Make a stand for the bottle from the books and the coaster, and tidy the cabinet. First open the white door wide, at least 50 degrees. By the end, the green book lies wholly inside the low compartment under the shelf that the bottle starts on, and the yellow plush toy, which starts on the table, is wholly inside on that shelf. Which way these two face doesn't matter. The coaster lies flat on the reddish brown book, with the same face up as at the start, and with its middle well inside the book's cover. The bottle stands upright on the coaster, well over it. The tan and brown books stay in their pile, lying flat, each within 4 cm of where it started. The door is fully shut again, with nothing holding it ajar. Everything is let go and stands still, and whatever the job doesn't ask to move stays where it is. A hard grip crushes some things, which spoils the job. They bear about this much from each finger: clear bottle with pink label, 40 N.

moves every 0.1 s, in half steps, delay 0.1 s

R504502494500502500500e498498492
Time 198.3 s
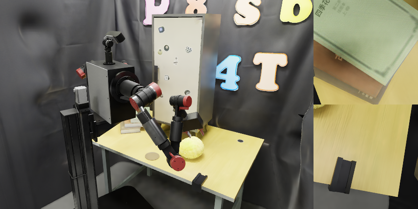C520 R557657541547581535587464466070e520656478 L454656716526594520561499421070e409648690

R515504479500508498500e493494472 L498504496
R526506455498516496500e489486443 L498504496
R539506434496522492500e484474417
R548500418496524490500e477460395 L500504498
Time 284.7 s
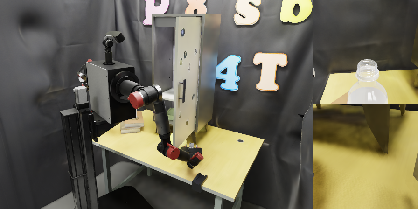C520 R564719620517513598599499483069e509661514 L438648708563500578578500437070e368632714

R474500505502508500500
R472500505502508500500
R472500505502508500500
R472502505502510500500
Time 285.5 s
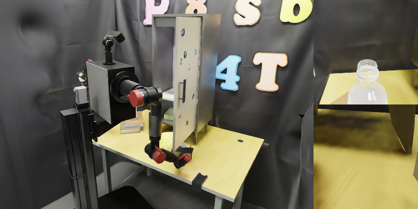C520 R553719622529510595596500471069e492664514 L438648708563500578578500437070e368632714

R472502503500514502500
R472500505500514502500
R472500505500514500500
R482500501500508500500
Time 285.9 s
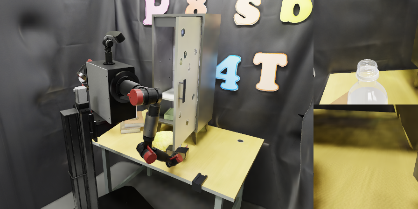C520 R547719623538510592592499462069e482664516 L438648708563500578578500437070e368632714

R492498496507508514500
R496494490513512529500
R497492488513514533500
R497492488511514531500
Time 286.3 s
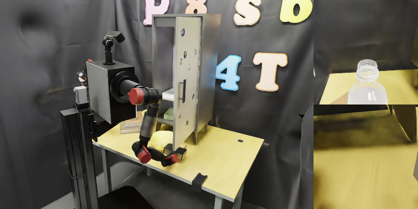C520 R546718621545511589587517454069e475663516 L438648708563500578578500437070e368632714

R495494488513514531500
R494494490513514531500
R496494490513514531500
R495494488513514531500
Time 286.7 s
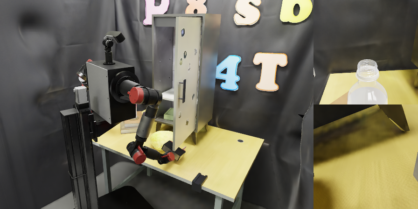C520 R545716619551513585577538448069e469662514 L438648708563500578578500437070e368632714

R495494488513514531500
R495492488513514531500
R490494490517514531500
R484496489519514529500
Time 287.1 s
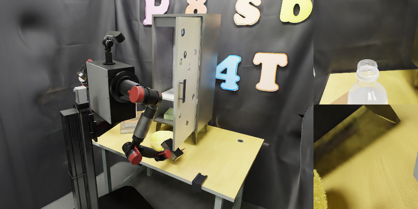C520 R544715617556517581559560446069e464661512 L438648708563500578578500437070e368632714

R484496489519514527500
R484496489519516527500
R484496491519516527500
R484496491519516529500
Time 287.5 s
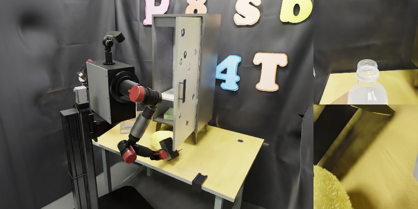C520 R540714615562518577537580452069e457658512 L438648708563500578578500437070e368632714

R484496489519516529500
R485496487519514527500
R484496489519514527500
R486496491519514527500
